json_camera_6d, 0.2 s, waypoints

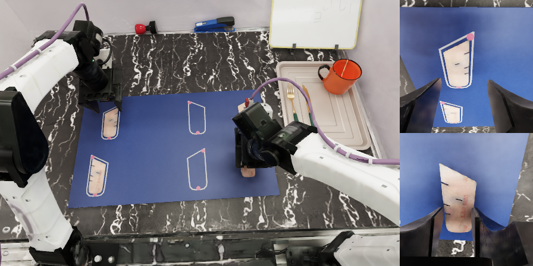R 131 72 696, -7 3 100, 100 -2 7, 38. L -266 -79 753, 2 28 96, 100 -8 0, 60. Camera 702, -1 -44 -90
{"right": {"position": [0.131, 0.072, 0.696], "rotation": [-0.020, -0.999, 0.033, 0.998, -0.018, 0.068], "gripper": 0.038}, "left": {"position": [-0.266, -0.079, 0.753], "rotation": [-0.076, -0.958, 0.276, 0.997, -0.079, 0.001], "gripper": 0.060}}

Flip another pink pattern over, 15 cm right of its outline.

{"right": {"position": [0.143, 0.091, 0.710], "rotation": [-0.050, -0.995, 0.092, 0.999, -0.048, 0.026], "gripper": 0.033}, "left": {"position": [-0.274, -0.074, 0.757], "rotation": [-0.080, -0.949, 0.304, 0.997, -0.078, 0.019], "gripper": 0.060}}
